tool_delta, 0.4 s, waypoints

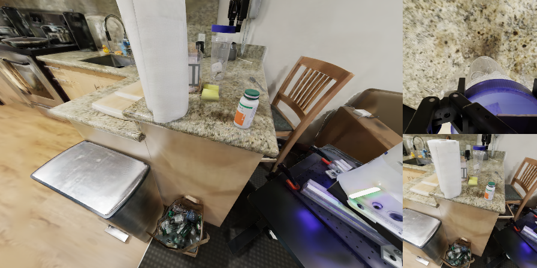R 153 29 755, 2 100 1, 20 0 -98, 81. Camera 239, 4 67 74, 100 -6 0

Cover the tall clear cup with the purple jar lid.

R498504508500497506490
